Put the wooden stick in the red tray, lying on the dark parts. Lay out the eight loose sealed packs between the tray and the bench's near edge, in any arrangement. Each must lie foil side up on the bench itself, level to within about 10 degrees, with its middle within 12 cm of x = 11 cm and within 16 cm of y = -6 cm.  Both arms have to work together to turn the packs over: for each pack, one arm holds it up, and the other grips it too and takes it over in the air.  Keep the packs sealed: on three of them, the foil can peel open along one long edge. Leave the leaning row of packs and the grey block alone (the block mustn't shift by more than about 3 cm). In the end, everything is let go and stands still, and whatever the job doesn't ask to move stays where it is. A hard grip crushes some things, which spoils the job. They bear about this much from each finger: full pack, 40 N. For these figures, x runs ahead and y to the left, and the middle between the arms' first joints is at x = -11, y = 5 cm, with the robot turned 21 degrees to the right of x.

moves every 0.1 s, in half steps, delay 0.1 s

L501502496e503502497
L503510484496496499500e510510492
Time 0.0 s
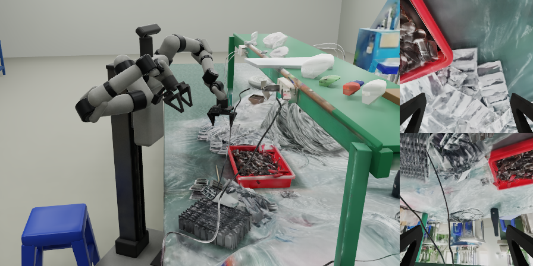C520 R487619645555581479534502594089e392617635 L526671741501600498408502538089e497586813

L507518468492494501500e520520484
L510526452488490502500e530528472
L511532436485488501500e538536463
L509536424484486502500e542542453
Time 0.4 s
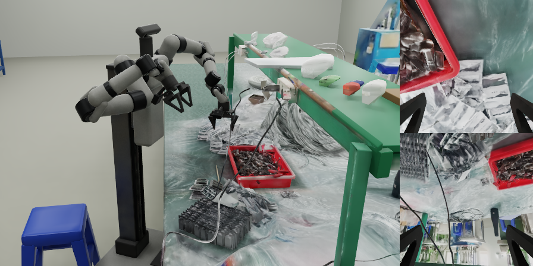C520 R487619645555581479534502594089e392617635 L527675735501600492405504532089e501589810

L507536413484484502500e545548443
L503536408486480503500e544550433
L496534401489480504500e543550425
L492530401491482503500e538550418
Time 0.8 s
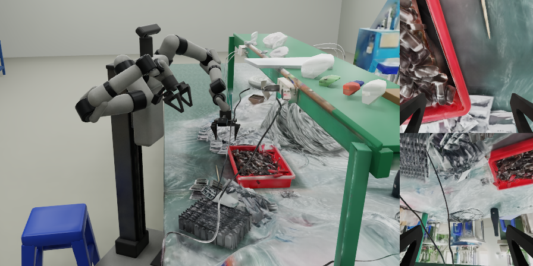C520 R487619645555581479534502594089e392617635 L529682719502599483402505519089e509597799

L485524399492482503500e533546414
L478518404497482503500e526542412
L473512408499484504500e519538412
L469506413499488504500e512532417
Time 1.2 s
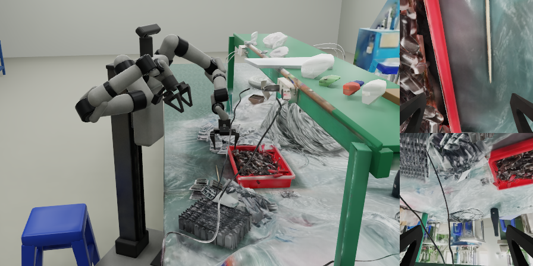C520 R487619645555581479534502594089e392617635 L527687700502598480400503503089e515606781

L466502423501490504500e507526425
L466498436503492503500e503522433
L470496445503494503500e500516442
L477496459e500512458
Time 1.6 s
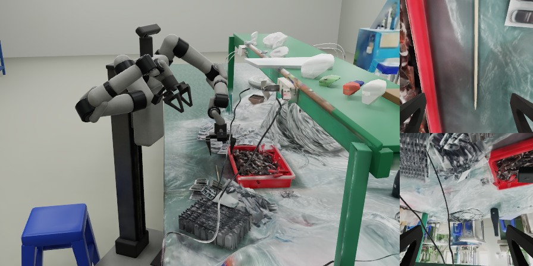C520 R487619645555581479534502594089e392617635 L521687687501598483400501497089e516610768

L487498475e498508477
L492500490e498504490
hold
hold
